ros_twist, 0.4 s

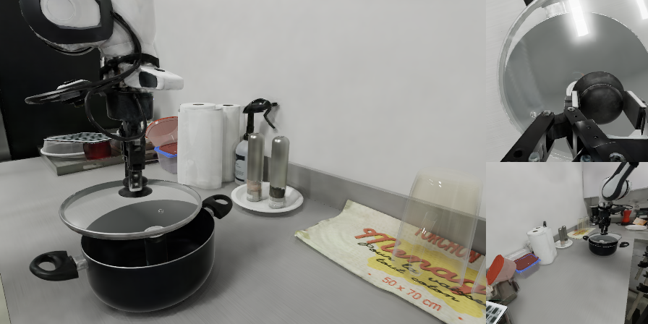R 478 -120 199, -7 1 -100, 29 96 -1, 46. Camera 281 -612 397, 67 68 -30, 72 -69 2

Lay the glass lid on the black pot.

twist: {linear: {x: -0.005, y: -0.026, z: -0.015}, angular: {x: 0.00, y: 0.00, z: 0.00}}
gripper: {position: 0.006}
